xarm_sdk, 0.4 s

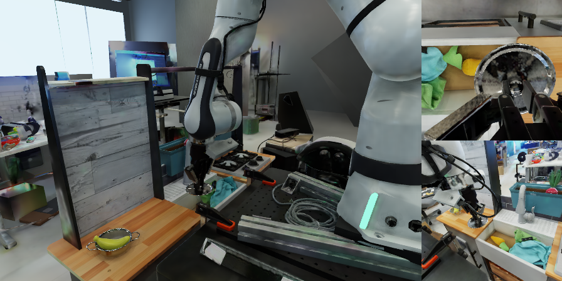R 515 -59 103, 9 -2 -100, -1 100 -2, 17. Camera 4 569 509, 57 -77 -29, -81 -59 0
arm.set_servo_cartesian([514.9, -58.9, 103.3, -179.0, 5.1, -179.3])
arm.set_gripper_position(171)

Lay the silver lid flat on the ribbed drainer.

arm.set_servo_cartesian([560.8, -104.8, 92.2, -179.7, 6.0, -177.9])
arm.set_gripper_position(0)
